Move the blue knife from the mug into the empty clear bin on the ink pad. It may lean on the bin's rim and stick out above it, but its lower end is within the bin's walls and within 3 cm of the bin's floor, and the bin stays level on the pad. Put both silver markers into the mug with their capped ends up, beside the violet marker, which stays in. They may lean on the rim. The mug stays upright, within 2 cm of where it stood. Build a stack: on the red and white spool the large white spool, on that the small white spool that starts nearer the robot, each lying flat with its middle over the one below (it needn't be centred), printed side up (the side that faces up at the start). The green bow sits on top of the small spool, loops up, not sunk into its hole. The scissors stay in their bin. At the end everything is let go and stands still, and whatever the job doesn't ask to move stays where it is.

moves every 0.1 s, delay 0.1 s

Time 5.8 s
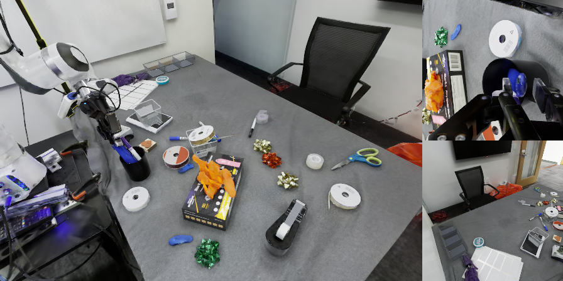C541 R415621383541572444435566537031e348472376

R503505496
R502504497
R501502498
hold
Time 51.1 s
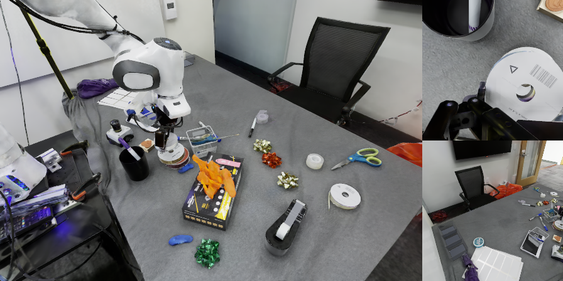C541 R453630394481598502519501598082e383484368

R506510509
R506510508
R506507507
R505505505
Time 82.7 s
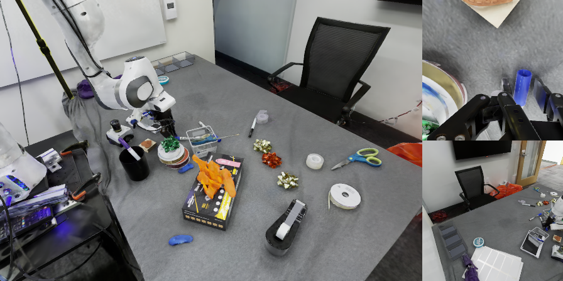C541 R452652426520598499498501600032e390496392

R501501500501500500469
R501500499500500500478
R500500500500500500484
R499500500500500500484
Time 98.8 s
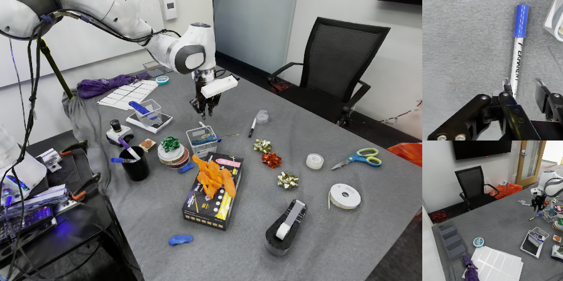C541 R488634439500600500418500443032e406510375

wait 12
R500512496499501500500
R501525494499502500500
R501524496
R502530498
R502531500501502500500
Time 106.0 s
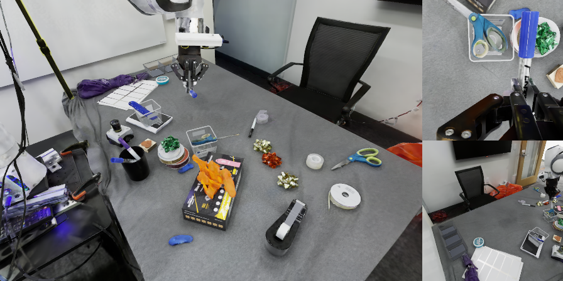C541 R474594423490595471405482476012e389490376

R467470464479518502490
R466472465479518502490
R466475465479518502490
R466477466480518503490
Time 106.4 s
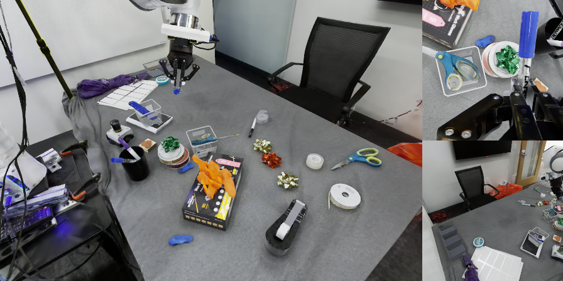C541 R465589413480587455403477498012e387489378

R466479466480519503490
R466480467480519503490
R467483468480519503490
R466487469480518503490
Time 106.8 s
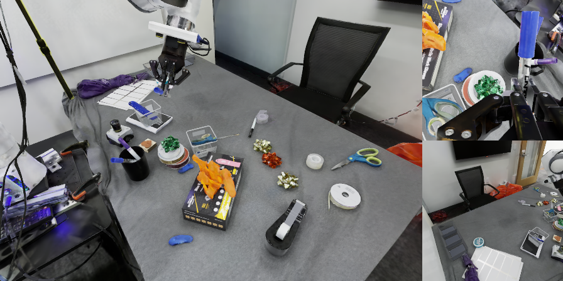C541 R455586404468576444405477522012e387489380

R466490470480518503490
R465493470480519504490
R463495470480519504490
R462497470480519504490e502503505
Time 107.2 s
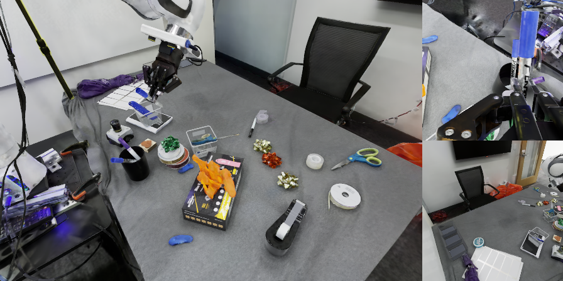C541 R447586395456564437412481543012e389491381

R460499470481519504490
R457501472481520505490
R456504472482520505490
R456507472482521505490
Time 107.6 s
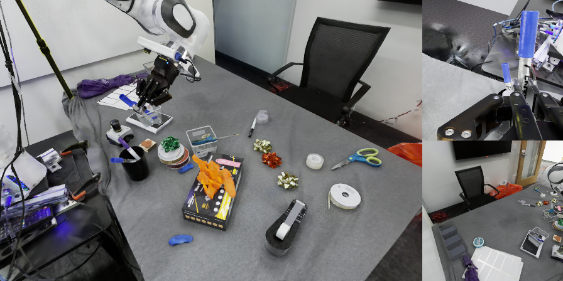C541 R438590385443549434422490561012e392494381

R465502481487516504490
R469505485489514504490
R472505488490513503490
R473506489491513503490
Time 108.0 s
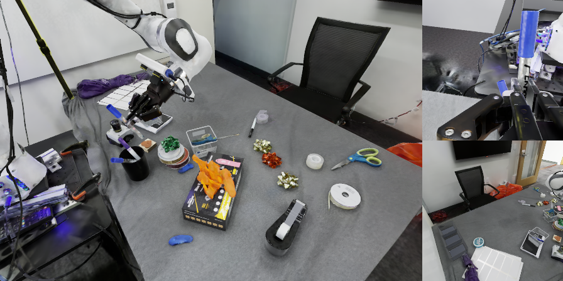C541 R431595378432538437431499573012e395497381

R475504490492511503490
R479503493494510503490
R483502497496508503490
R485500499498507502490
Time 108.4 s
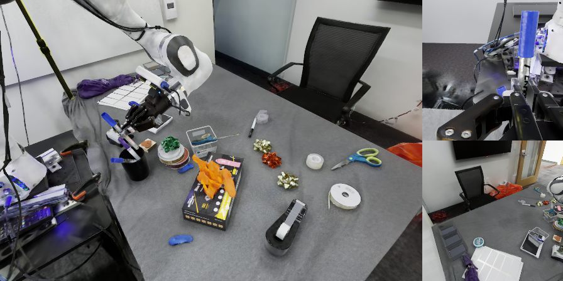C541 R427600374427531439437505578012e398500381

R487499500499507502490
R488498500499507501490
R489499500499506501490
R490500500499506501490
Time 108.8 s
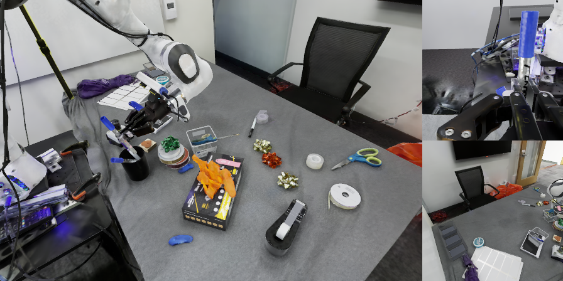C541 R425603373425529440439507579012e400502381

R490499501500506501490
R492497502501506501490
R493495503502505501490
R494493504502505500490
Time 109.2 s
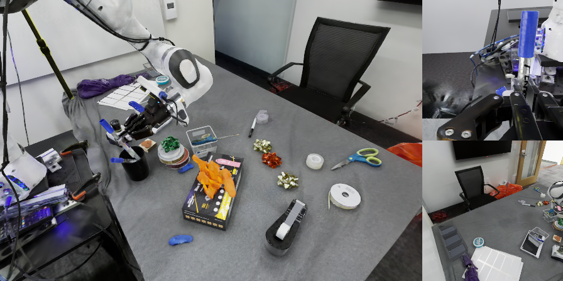C541 R424605372424527441440509580012e401503381

R495493505502504500490
R495492505502504500490
R496492503502503500490
R497492501
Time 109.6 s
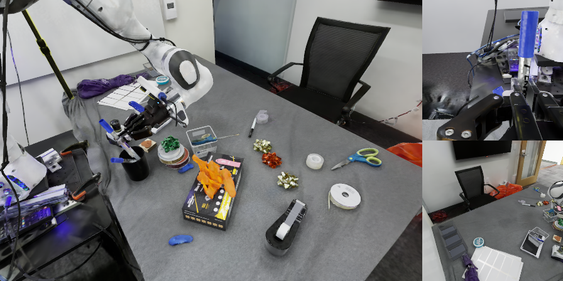C541 R423605373423527443442508581012e401503381

R498493500
R498494499
R497496499
R496498499
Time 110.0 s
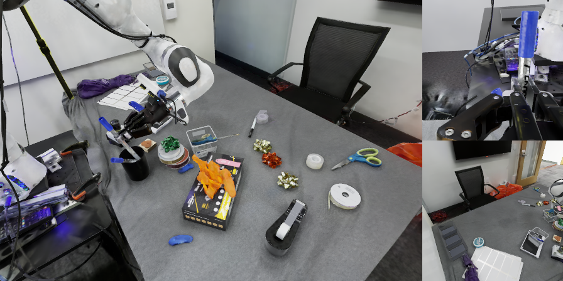C541 R423604373422529444444508582012e400502380

R496499498
R497499499
hold
hold
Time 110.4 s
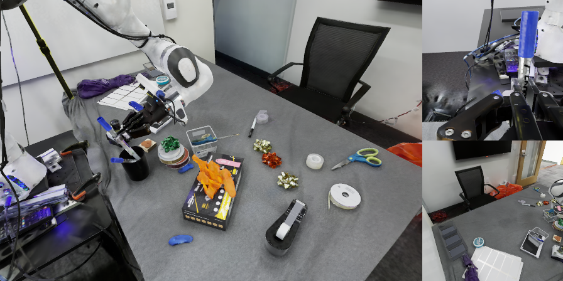C541 R422603373422528444444507582012e400502380

hold
hold
hold
hold
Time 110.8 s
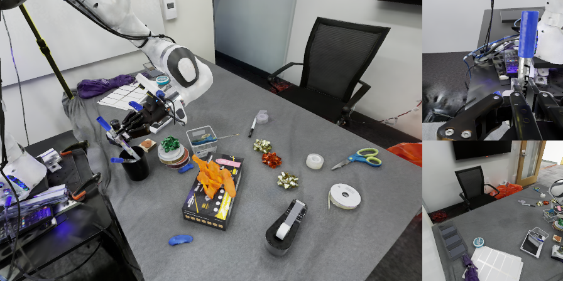C541 R422603373422528444444507582012e400502380

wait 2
R502512500
R504523501
R504524501
R506531501
R509534501
R511535501
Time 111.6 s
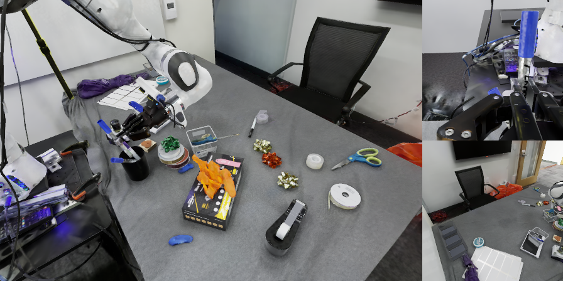C541 R421607373422527444443506582012e401504380

R512532501
R512529501
R512526501499500497490
R512524501498500497490
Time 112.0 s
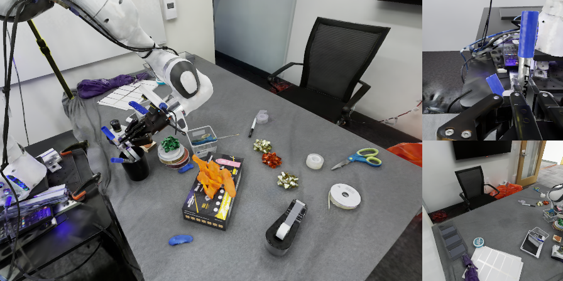C541 R421612373421526444443504582012e403507381

R512523500498500497490
R512521500498500497490
R511521500498500497490
R511522500498500497490
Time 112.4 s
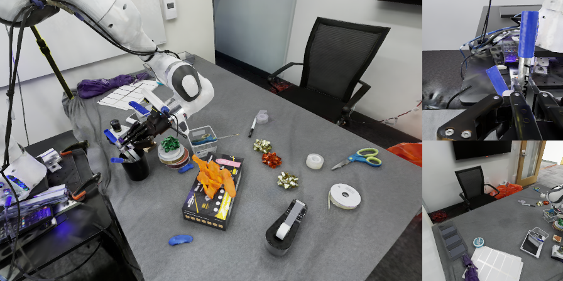C541 R422615374421526445444504582012e405509381

R511520500498500497490
R510518500498500497490
R510516500498500497490
R509514500498500496490
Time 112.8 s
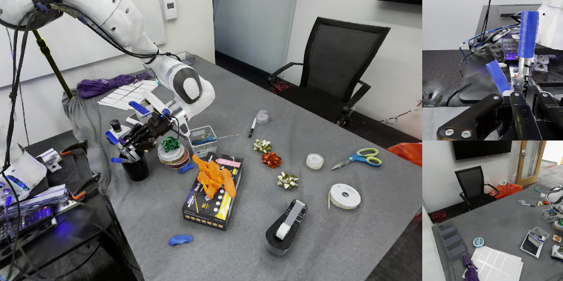C541 R422617374421526445444504583012e406511381

R509513499498500496517
R509513499498499497517
R507511499498499498517
R505509500499499499509
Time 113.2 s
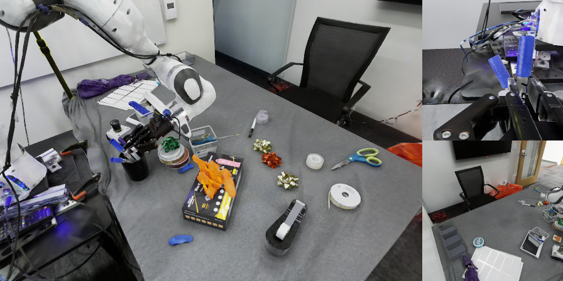C541 R424618374421527445444506583024e406512382

R503506500
R502502500
hold
R500498499
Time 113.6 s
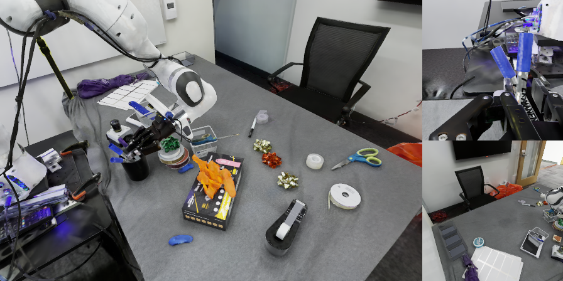C541 R425621374422527444443507582029e407514382

R499498499
R499498499
R498498500
R499498500
R498498500
R498498500
R498498500
R498498500
R498498500
R498498500
R498498500
R498498500
R498498500
R499498500
hold
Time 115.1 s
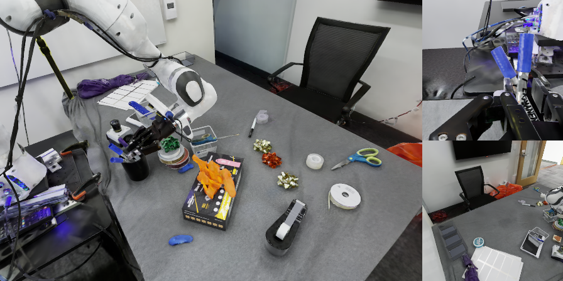C541 R425620374422527444443507582029e407514382

hold
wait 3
R505496504
R510491507
R516482511
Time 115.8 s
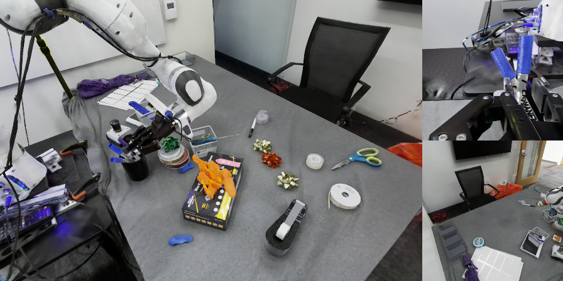C541 R425620374422528444443507582029e407513382

R522475515
R525464517
R526456518
R525451518
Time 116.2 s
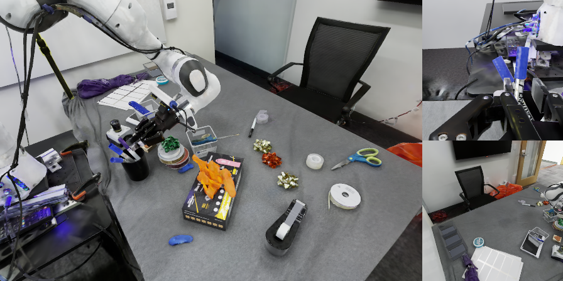C541 R430612377423528443443507582029e406512383

R524449517
R520456515
R516464513
R511480509
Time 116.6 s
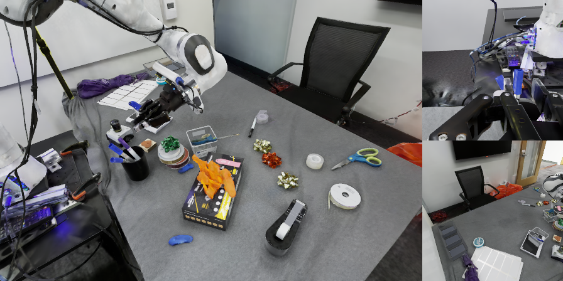C541 R436597381423528443442508581029e404510384

R507491506
R504498504
R503501504
R503501504
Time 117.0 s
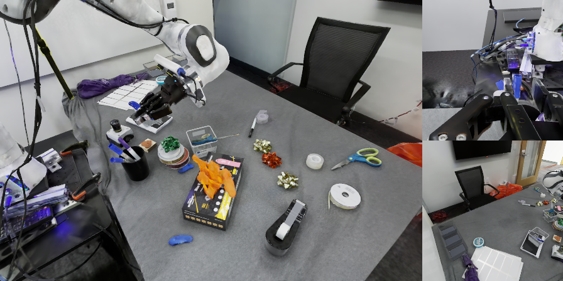C541 R437593382423529443442508581029e404509385

R503502504
R503503503
R502503503
R501502502
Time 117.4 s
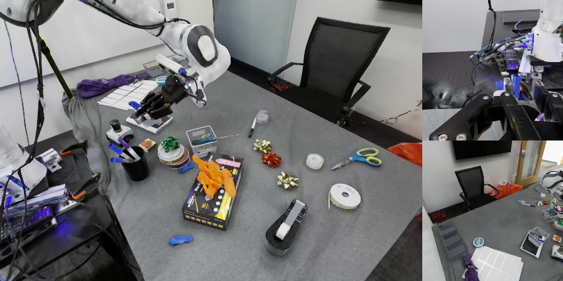C541 R438593383422528443443507582029e404510385

hold
hold
hold
hold
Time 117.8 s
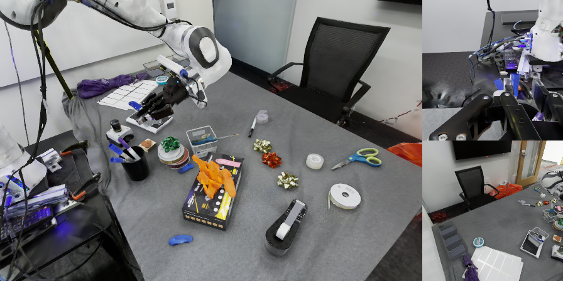C541 R438594383422527444443507582029e405512385

hold
hold
hold
hold
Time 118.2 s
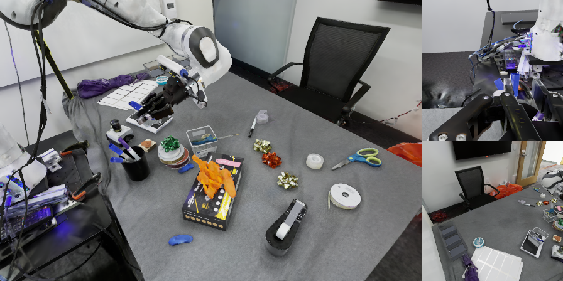C541 R438594383422527444443507582029e405512385

hold
hold
hold
hold
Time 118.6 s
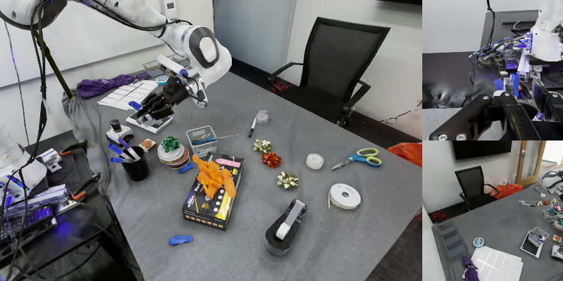C541 R438594383422527444443507582029e405512385

hold
hold
hold
hold
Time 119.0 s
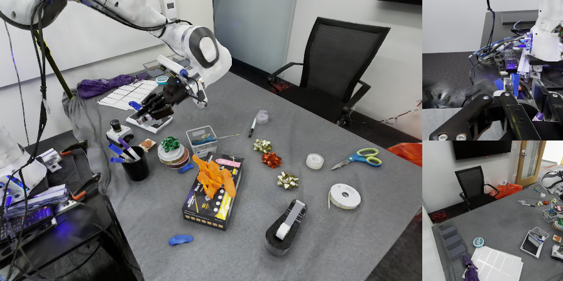C541 R438594383422527444443507582029e405512385

done
